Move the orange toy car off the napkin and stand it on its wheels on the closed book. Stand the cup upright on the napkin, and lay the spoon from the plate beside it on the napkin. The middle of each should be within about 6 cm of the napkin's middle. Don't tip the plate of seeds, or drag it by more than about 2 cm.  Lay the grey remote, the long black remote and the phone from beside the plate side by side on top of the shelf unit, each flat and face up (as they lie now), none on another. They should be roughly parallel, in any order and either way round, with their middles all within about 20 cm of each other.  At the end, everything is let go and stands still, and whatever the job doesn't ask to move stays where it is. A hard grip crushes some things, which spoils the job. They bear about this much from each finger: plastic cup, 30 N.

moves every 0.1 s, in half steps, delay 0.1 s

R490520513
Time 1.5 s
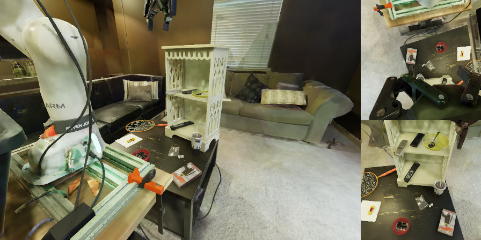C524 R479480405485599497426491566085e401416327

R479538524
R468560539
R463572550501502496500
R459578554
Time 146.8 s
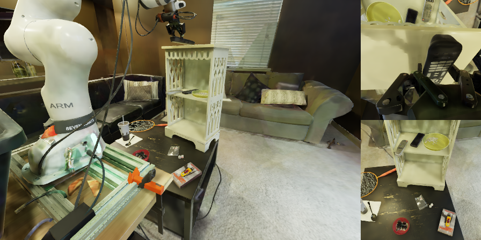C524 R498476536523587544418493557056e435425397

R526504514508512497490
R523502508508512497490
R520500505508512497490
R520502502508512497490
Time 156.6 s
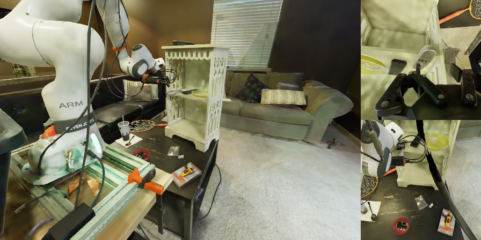C524 R473552523538571559415500553062e417437414

R521496512520528486500
R521496512520526486500
R521494512520524486500
R520492514520522486500
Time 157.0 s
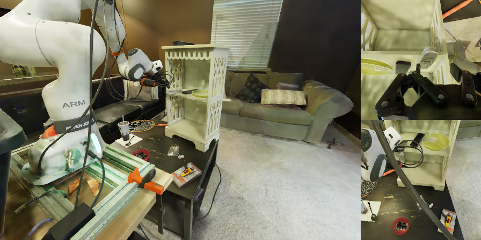C524 R473554523546567558422499563062e410443418

R520488511515516487500
R520484508511512488500e463530515
R519480507510508490500
R518476504510506490500
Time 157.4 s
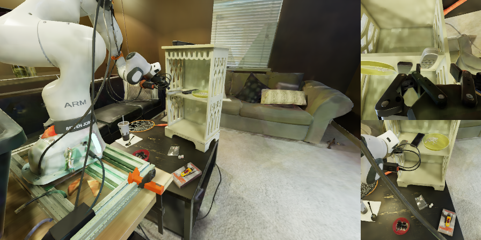C524 R474555524551564558425499566062e406447420

R514478503508504491500
R513482501507504493500
R507490501504502496500
R501496501
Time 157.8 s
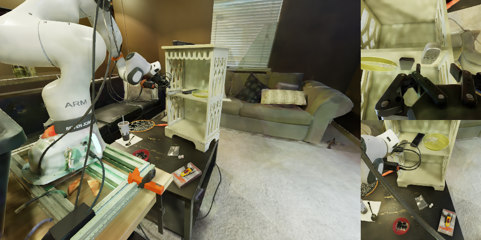C524 R476552525554561558427499568062e404448421

hold
hold
hold
hold
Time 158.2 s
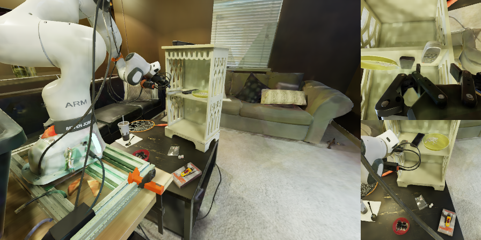C524 R476552525554560559427499568062e404449422

hold
R510514510
R517528519500502500500
R529542531
R533550535500504500500
R530546532e499556530
R527542529
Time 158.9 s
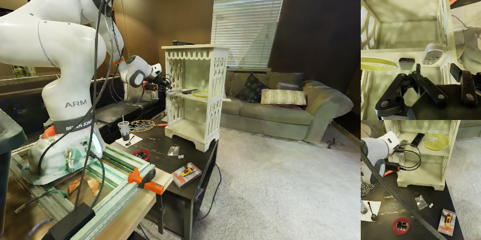C524 R480557528556559558428500569062e404454424

R520536528
R512526522
R510522521
R512522520496500504500
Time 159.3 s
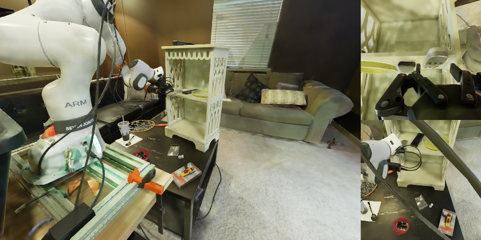C524 R482560531557558558429500570062e404459427

R513522518496500504500
R512518514497500506500
R510520513497502506500
R510520513497502506500
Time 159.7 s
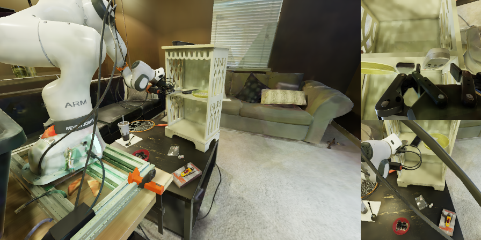C524 R483562532557558558428500570062e404462428

R512522514497500506500
R512520511497500506500e514514508
R509518508497500506500
R506514506497500506500
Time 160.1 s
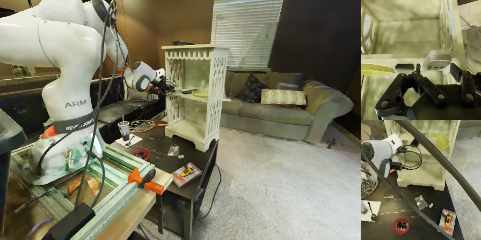C524 R485563534557558558429500570062e404464429

R501512504497500506500
R500510503497500506500
R500510503497500506500
R500508503497500506500
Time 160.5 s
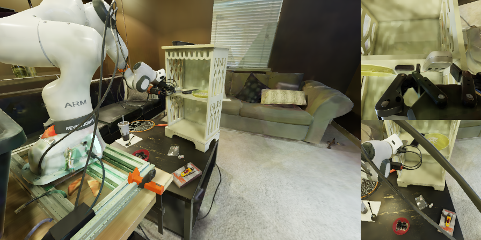C524 R485564534557559558429500570062e404464429

R501506501
hold
hold
hold
